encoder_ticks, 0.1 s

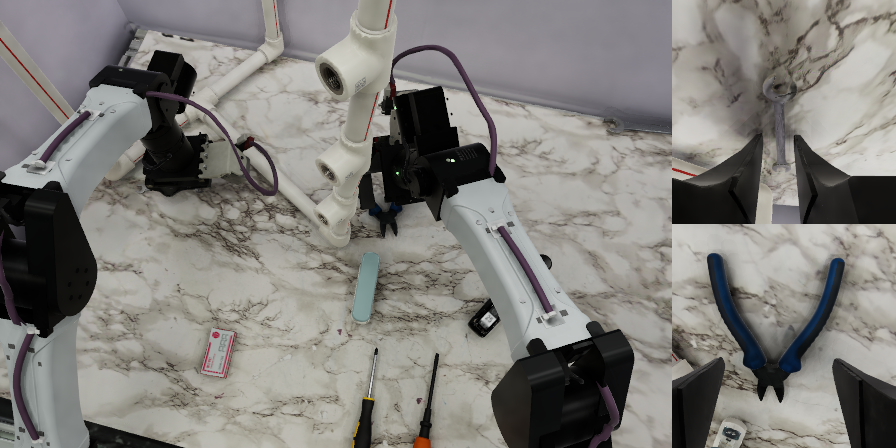R joints 29 144 132 -45 -2 5, 510 -10 54, 45 29 -84, 43 -90 -8, 88. L joints 3 137 114 -67 3 78, 455 355 13, 1 -4 -100, -97 -25 0, 26. Camera 150 5 746, 37 8 -92, 22 -97 1
2378,3688,3550,1535,2027,2109,88,2079,3602,3349,1284,2082,2935,26

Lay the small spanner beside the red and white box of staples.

2378,3682,3545,1535,2029,2111,88,2079,3610,3344,1290,2082,2934,0
